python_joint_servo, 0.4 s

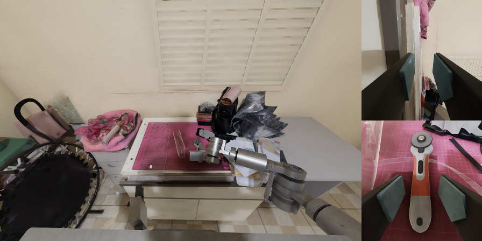R joints 155 -97 6 58 -157 67 72, 562 -99 34, 68 5 -73, 7 -100 0, 49. L joints -66 -97 152 -83 -62 -79 -12, 353 225 6, 97 25 1, -1 0 100, 25. Torso joints 56. Base. Camera 71 0 659, 80 3 -60, 2 -100 -2
right.servo_j([2.699, -1.698, 0.109, 1.019, -2.747, 1.166, 1.262])
right.gripper.move(0.049)
left.servo_j([-1.146, -1.701, 2.654, -1.454, -1.086, -1.386, -0.203])
left.gripper.move(0.025)
torso.move(0.056)
base.move(0.000, 0.000, 0.000)

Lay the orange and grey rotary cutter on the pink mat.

right.servo_j([2.707, -1.696, 0.112, 1.047, -2.743, 1.202, 1.262])
